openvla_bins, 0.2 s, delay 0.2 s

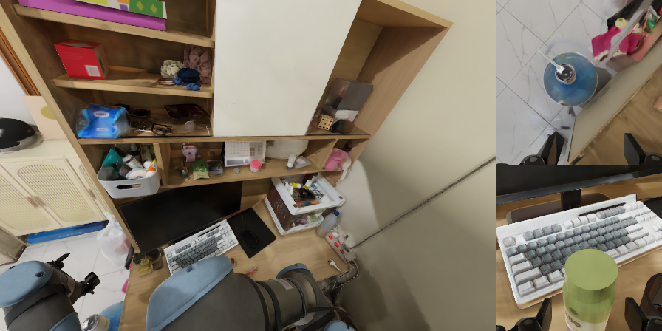R -237 526 691, -19 -7 98, 98 4 19, 70. L -549 445 522, -31 69 65, 46 -49 74, 65. Camera 971, 15 -78 -61

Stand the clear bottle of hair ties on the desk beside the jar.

130 127 119 128 128 128 204 128 128 128 128 128 128 186
